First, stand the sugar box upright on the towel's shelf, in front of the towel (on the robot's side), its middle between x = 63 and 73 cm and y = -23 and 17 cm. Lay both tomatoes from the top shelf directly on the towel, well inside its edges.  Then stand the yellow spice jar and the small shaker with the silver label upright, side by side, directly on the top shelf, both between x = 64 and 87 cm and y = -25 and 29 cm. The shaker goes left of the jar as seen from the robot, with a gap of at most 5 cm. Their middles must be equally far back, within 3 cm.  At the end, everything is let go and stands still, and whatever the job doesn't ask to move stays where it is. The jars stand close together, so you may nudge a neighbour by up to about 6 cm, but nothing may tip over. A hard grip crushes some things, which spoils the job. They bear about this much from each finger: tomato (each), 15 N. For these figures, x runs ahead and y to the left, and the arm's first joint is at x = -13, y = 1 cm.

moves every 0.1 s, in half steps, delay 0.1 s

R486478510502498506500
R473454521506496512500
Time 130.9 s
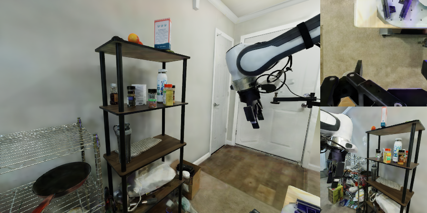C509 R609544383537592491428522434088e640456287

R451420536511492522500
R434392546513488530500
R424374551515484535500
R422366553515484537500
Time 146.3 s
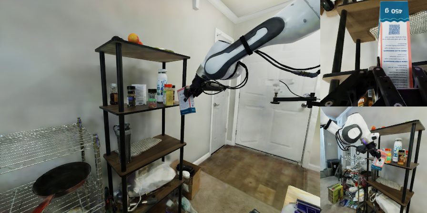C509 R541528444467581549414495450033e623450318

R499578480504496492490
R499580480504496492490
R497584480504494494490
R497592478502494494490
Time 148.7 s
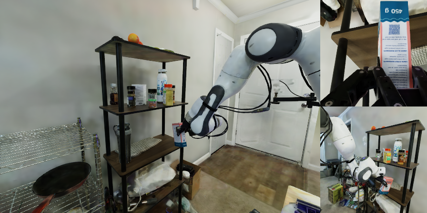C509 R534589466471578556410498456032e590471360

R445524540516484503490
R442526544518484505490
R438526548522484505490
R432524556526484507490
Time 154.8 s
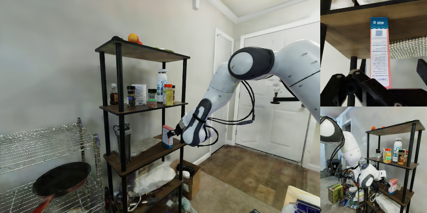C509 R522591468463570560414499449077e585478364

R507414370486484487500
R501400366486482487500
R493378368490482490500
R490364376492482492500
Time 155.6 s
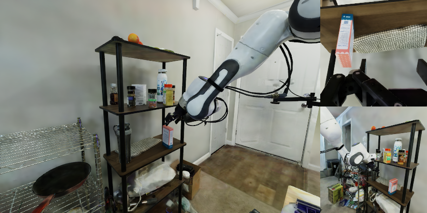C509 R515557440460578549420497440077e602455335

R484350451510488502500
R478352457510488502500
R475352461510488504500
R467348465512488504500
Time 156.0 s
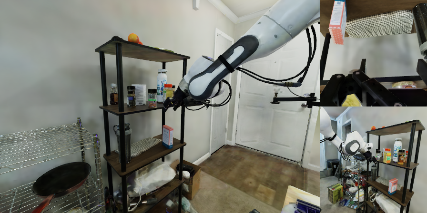C509 R511534434456574550422496437077e611451323

R463346467512488504500
R461346469512488504500
R461348471512488504500
R459348471512488506500
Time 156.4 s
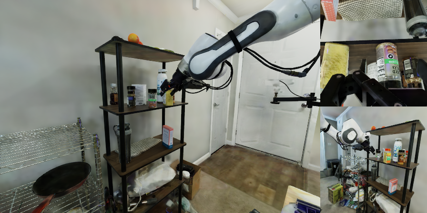C509 R506511429451570552425496434077e617450316

R459350473512490506500
R457350474512490504500
R457350476512490504500
R455348476512490504500
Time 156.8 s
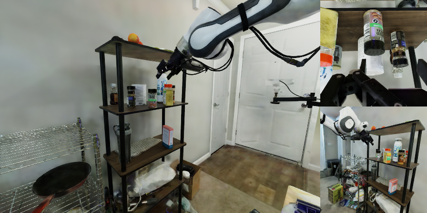C509 R500488425446565553428496431077e620449312

R453348478512490506500
R453350478512490506500
R451350480510490504500
R451350480510490504500
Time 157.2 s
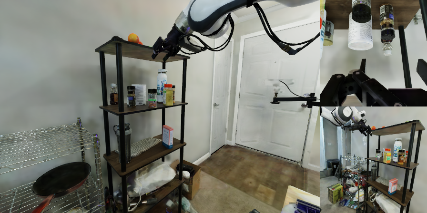C509 R495465420441560554431497428077e620449311

R445348484512490506500
R440350488512492506500
R424360501514494505500
R412366513514496507500
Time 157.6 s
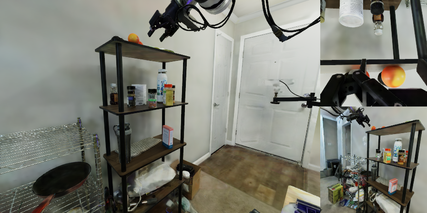C509 R489442415436555554434497425077e618450313

R415406531514500505500
R425446543512504504500
R440476546510506502500
R452488544508506500500
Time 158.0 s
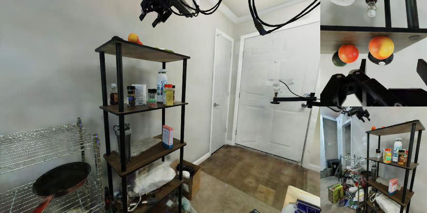C509 R480431416434551556434497425077e611450318

R463488535508506500500
R469486531508504502500
R473486527508504502500
R473486527508504502500
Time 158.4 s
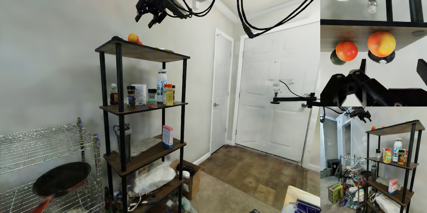C509 R476430419435550557433497426077e607451322

R475488525510504500500
R479490523508504500500
R483492519508504500500
R487492516508502500500
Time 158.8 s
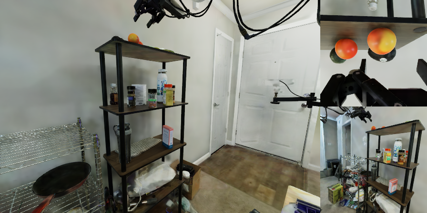C509 R474430420435549558432497426077e605451324

R489494516508502500500
R491494514506502500500
R491494514
R492496512
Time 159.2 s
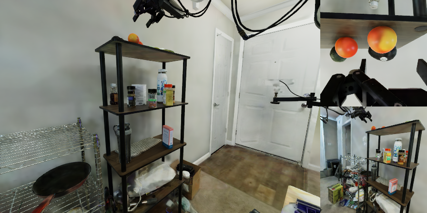C509 R473429421436548559432499427077e604452324

R496496510
R500498506
hold
hold
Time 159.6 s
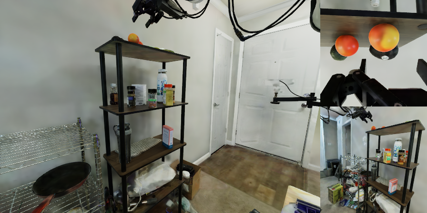C509 R473429423436547560432500427077e603452325

hold
hold
hold
hold
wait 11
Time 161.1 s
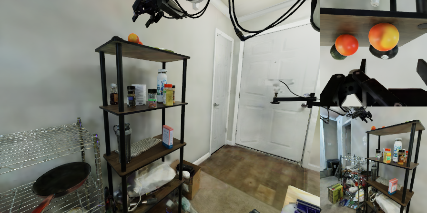C509 R473429422436547560432500427077e603452325

hold
hold
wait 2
R489520514502496502500
R477544527504490504500
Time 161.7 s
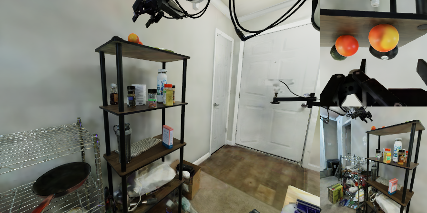C509 R473429422435547560432500427077e604452325

R465564541506486506500
R460576547506484506500
R460568545506486504500
R457552542506488504500
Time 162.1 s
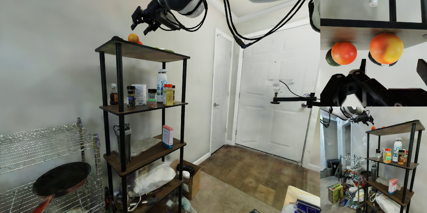C509 R469439428431543558435499424077e603453327

R457534534504490502500
R457520530504490502500
R461512527504490502500
R463504523504492502500
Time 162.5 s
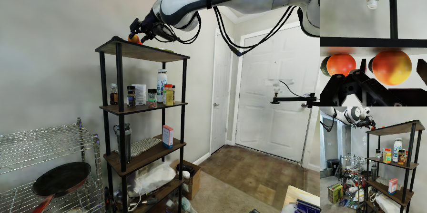C509 R465445432429542556437499422077e600454330

R465498523504494500500
R465494521502494500500
R463492519504494500500
R463494519502494500500
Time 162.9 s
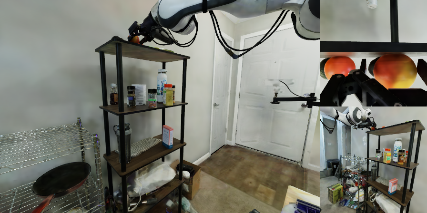C509 R463446434428541556438499422077e598455332

R461496519502494498500
R463496515502494498500
R466496511502494498500
R470496505502494498500
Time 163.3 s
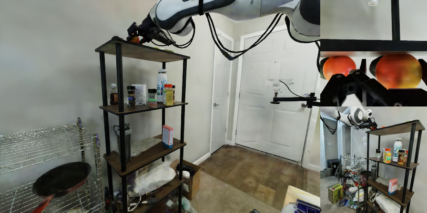C509 R461446437428541556438498422077e596456334

R474496501502494498500
R476496499502494496500
R478496499502494496500
R480496499
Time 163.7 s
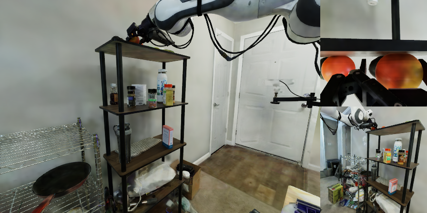C509 R460446437428541556439499421077e595457335

R484494501
R492494500
R498494500
hold
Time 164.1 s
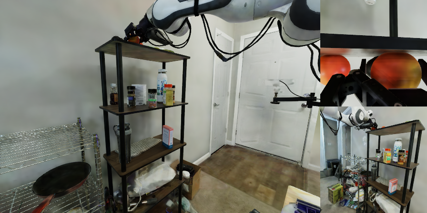C509 R457446437427541555440500420077e593458337

hold
R504502498
R504502498
R504504498
R504504498
R504504498
R504504498
R504504498
R504504498
R504502498
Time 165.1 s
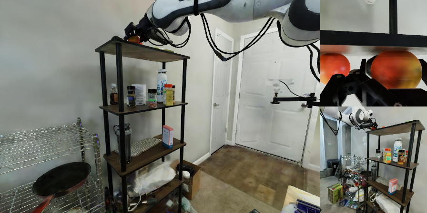C509 R457445437427541554440500420077e593458337

hold
R504498498
R504498498
R504498498
hold
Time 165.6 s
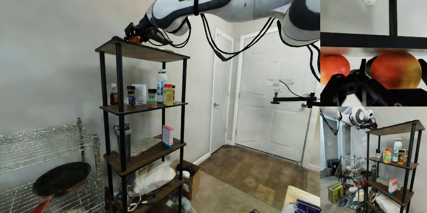C509 R457446437427542554440500420077e593458337

hold
hold
hold
hold
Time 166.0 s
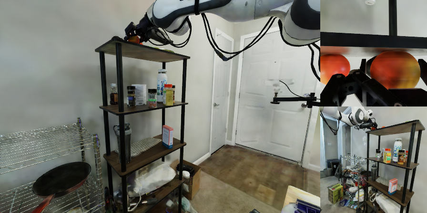C509 R458446437427542555440500420077e594457336

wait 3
R498498500500500502481
R498498500500500502481
R498498502500500502484
R498500502500500500494
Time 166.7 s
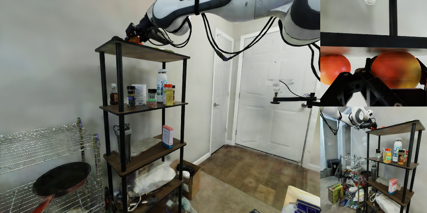C509 R458445437427541555440500420058e594457336

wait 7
R502492498
R506484496
R512472492
R518460487
R518464487
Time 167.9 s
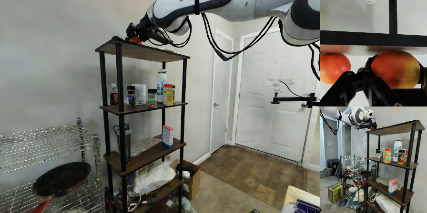C509 R458444436427541555440500420058e594457336

R514472490
R510482492
R506488496
R506492496
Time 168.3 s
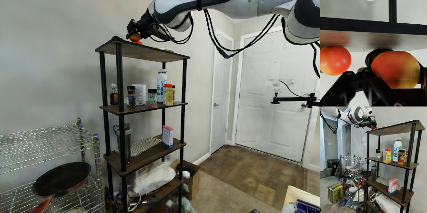C509 R459442435427541555440500420058e595457335

R506492498
R506490498
R504492498
R502494498
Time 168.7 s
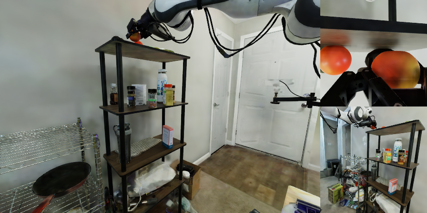C509 R460441435427541555440499420058e595457335

hold
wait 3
R523496483500502498500
R545490464498502496500
R547490464498502496500
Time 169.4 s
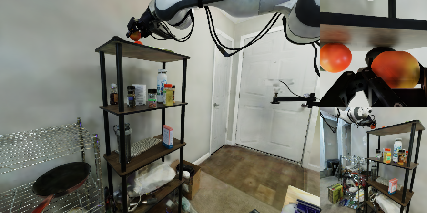C509 R461439434427542555440500420058e596456334

R564490454494504492500
R576494445494504490500
R586498441492504490500
R574502451494504492500
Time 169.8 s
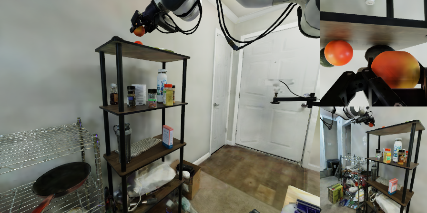C509 R469436427429546554439500420058e602453328

R576524453494506490500
R577546457494506488500
R583562457492506488500
R565552468492506492500
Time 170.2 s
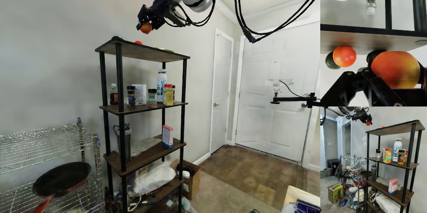C509 R478438421432551553438500421058e609451321

R555566478494504492500
R544582488494504492500
R538600497494504492500
R528584501496504494500
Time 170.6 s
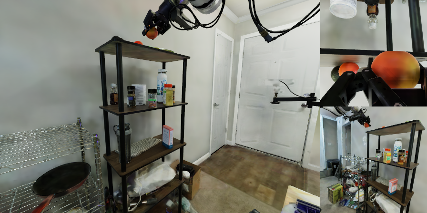C509 R484448418436557552437499422058e614450316

R524582505
R520582507500502498500
R520590509498502498500
R518574507
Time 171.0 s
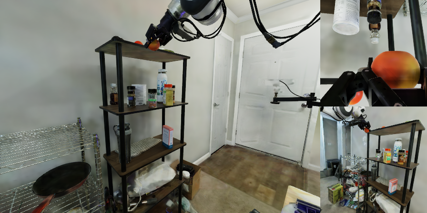C509 R486461419438560550437499423058e616450314

R518574507500502498500
R518576505500502498500
R520586505500502498500
R516570505
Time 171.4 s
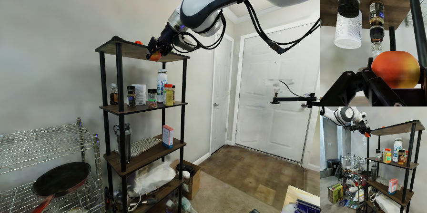C509 R488473420440563549436499423058e616450314

R516574505500502500500
R516576505500502498500
R518586507500502498500
R514570507
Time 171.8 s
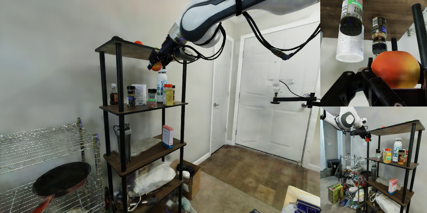C509 R490485420442566548436499424058e616450314

R512574510500502500500
R510578510500502498500
R510588512500502498500
R506572514
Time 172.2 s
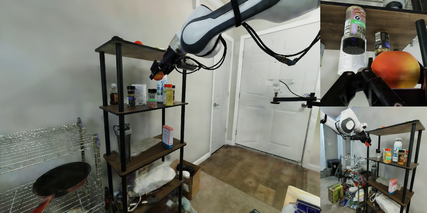C509 R492497421444569547435499424058e616450315

R507574516500500498500
R507578516500500498500
R507586516500502498500
R504572514
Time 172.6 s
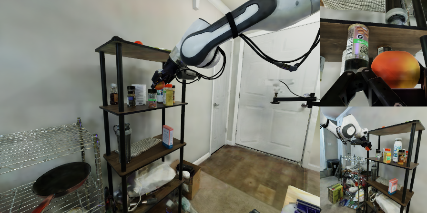C509 R494509422447571546435499424058e614450317

R504576512500502500500
R506580514500502498500
R509588516500502498500
R506572514
